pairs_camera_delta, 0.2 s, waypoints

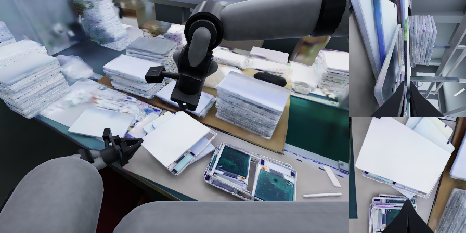R 24 -28 497, -12 52 85, 31 -79 53, 0. L -126 92 626, 83 -35 43, 5 -73 -68, 6. Base. Camera 591, 0 -70 -71

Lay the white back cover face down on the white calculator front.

L: position x=+9 y=+6 z=+1 rotation rx=-0.4 ry=+0.2 rz=-0.1 grip=-6 | base forward=+0 left=+0 turn_left=+0.0
